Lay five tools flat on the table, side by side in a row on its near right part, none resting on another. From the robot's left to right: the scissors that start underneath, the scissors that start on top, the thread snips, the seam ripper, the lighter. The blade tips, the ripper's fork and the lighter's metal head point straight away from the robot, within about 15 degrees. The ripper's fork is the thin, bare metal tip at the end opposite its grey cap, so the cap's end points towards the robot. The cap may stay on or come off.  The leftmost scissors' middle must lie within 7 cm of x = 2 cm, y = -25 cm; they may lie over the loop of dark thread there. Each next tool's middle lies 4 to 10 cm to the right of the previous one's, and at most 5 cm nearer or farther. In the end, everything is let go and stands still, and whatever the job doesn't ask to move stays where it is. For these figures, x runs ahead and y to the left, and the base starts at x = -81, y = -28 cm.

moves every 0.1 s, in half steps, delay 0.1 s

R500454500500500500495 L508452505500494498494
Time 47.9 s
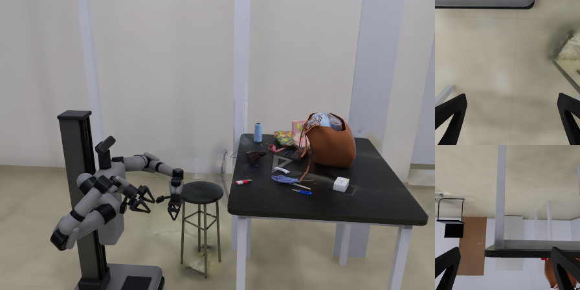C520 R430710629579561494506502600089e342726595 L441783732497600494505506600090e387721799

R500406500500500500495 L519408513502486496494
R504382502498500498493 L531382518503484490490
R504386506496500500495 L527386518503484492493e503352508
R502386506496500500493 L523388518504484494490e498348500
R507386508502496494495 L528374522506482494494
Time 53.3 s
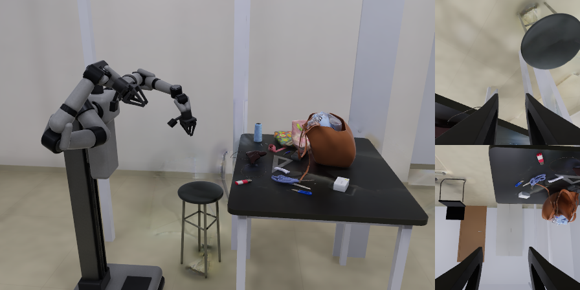C520 R430593629579561494506502600044e351618591 L464665746515599509449500586026e389597799

B518503500
B519504500
B519504500
B519504500
B519504500
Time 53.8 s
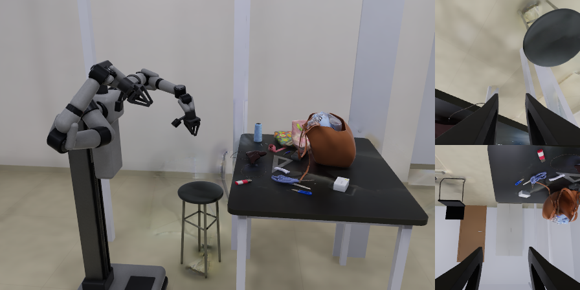C520 R436593630579561494506502600044e357618591 L470665747515599509449500586026e395597800

B519504500
B519504500
B519504500
B519504500
B519504500
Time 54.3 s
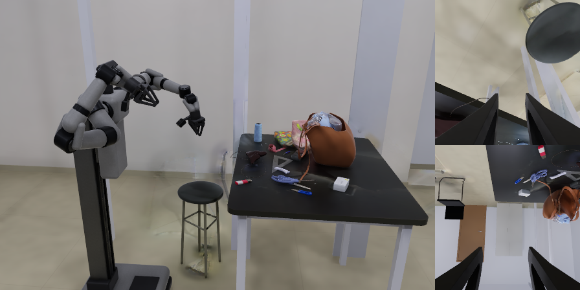C520 R443593630579561494506502600044e363618592 L477665747515599509449500586026e401597800

B519504500
B519504500
B519504500
B519504500
B519504500
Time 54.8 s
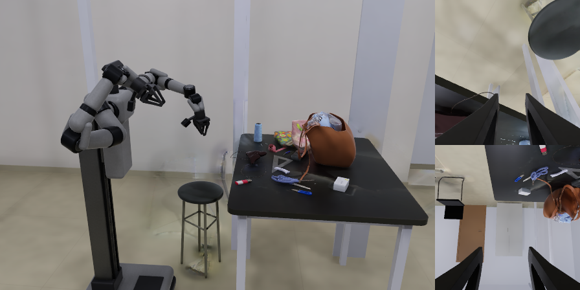C520 R448593631579561494506502600044e369618592 L482665748515599509449500586026e406597801

B519504500
B519504500
B519504500
B519504500
B519504500
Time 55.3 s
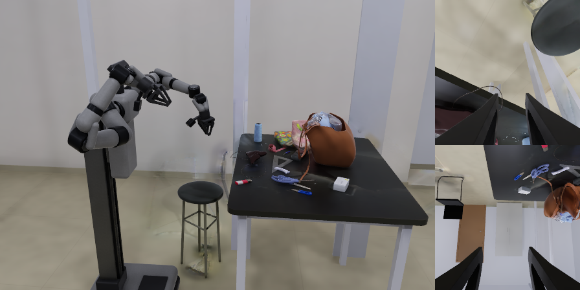C520 R454593631579561494506502600044e375618593 L489665748515599509449500586026e413597801

B519504500
B519504500
B519504500
B519504500
B519504500
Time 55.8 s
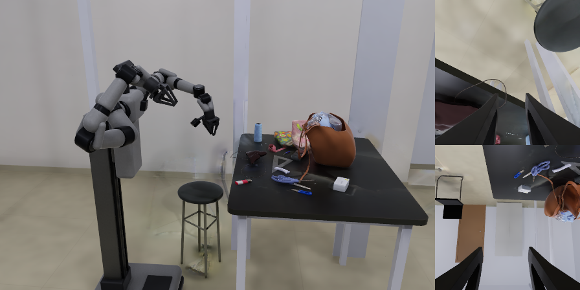C520 R461593632579561494506502600044e382618593 L496665749515599509449500586026e420597802

B519504500
B519504500
B519504500
B519504500
B519504500
